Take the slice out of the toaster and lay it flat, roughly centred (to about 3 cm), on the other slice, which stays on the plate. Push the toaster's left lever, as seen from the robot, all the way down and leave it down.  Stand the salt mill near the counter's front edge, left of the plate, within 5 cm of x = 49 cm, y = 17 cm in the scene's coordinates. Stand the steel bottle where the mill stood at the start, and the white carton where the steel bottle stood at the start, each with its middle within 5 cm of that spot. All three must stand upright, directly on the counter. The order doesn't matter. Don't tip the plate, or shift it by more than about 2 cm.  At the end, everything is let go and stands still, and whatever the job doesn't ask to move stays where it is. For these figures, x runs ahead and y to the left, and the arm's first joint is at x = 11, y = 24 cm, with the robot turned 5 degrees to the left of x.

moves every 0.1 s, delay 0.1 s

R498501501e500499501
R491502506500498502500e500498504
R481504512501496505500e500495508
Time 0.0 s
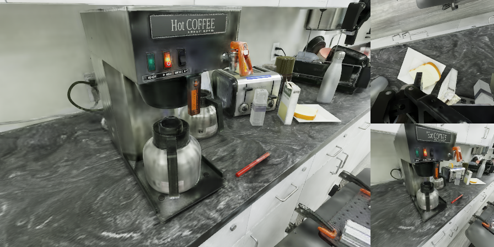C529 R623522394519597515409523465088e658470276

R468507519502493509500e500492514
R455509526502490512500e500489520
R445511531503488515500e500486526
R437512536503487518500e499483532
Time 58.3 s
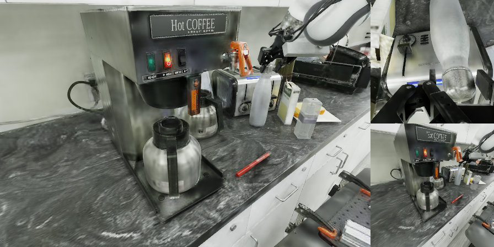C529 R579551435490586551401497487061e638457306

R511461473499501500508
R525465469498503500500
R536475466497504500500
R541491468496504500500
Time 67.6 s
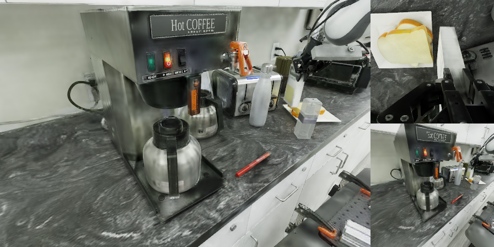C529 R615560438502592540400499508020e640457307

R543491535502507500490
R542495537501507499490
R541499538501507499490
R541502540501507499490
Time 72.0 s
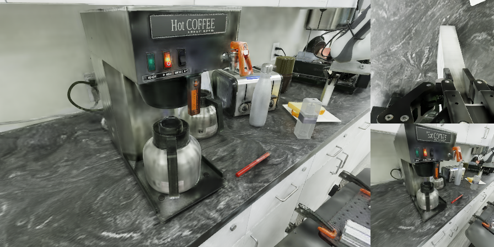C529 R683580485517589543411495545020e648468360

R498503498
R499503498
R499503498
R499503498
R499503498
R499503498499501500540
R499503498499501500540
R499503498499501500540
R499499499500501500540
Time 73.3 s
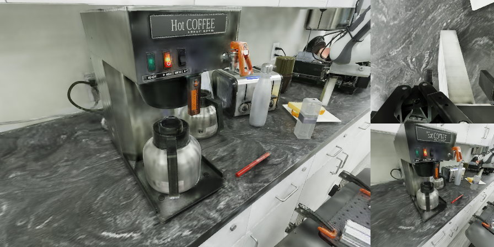C529 R682583484517589542411496545068e648469361

R499495498
R500497497
R501500496
R501502496
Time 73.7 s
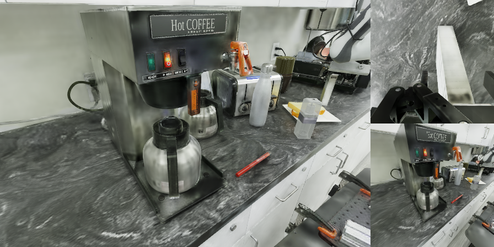C529 R682581485517589543411495546074e648469360

R501502496
R500502496
R500501497
hold
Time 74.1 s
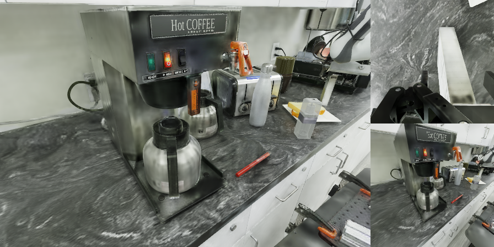C529 R682581484517589542411495546074e648469360

hold
hold
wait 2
R496478490
R491457480
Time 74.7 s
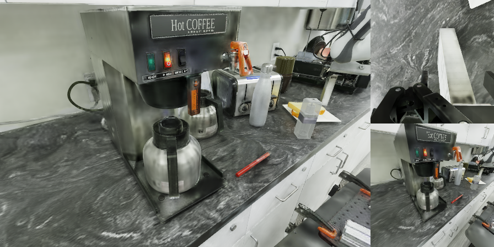C529 R682581484517589542411496546074e648468359

R487438471
R485428464
R488446470
R492469479
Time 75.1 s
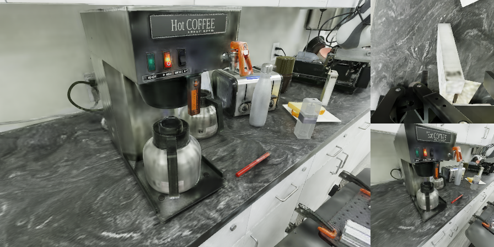C529 R680565478518589542411496546074e646462348

R496491488
R498504496
R500507501
R500504504
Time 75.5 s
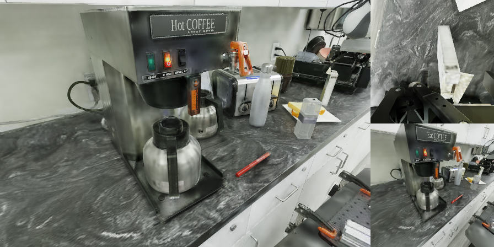C529 R678559473517589542411496546074e645460340

R500502506
R500501506
R501500506
R501499506
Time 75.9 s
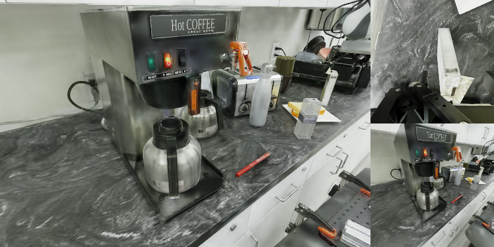C529 R678560473517589541411496546074e645460340

R502499505
R501499504
R501499503
R500499502
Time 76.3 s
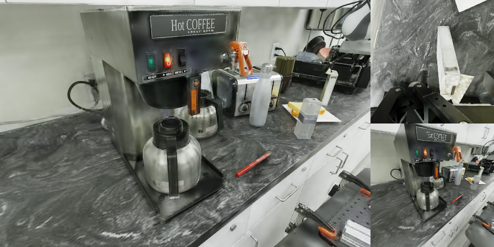C529 R678560474517589542411496546074e645460341

hold
hold
hold
hold
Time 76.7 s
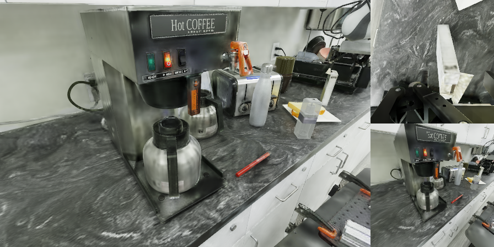C529 R678560474517589542411496546074e645460341

hold
hold
hold
hold
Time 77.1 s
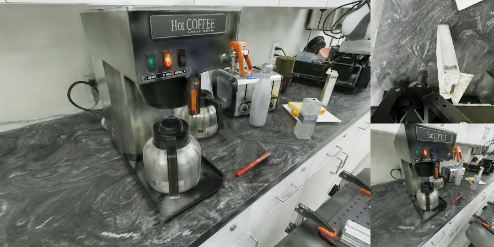C529 R678560474517589542411496546074e645460341

hold
hold
hold
hold
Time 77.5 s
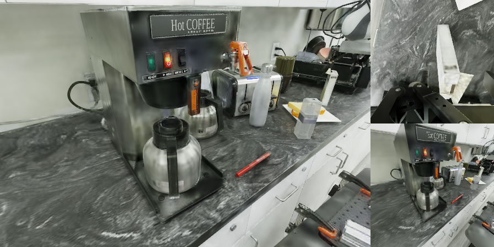C529 R678560474517589542411496546074e645460341

hold
hold
hold
hold
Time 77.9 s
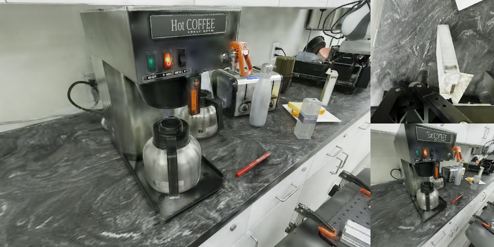C529 R678560474517589542411496546074e645460341

done
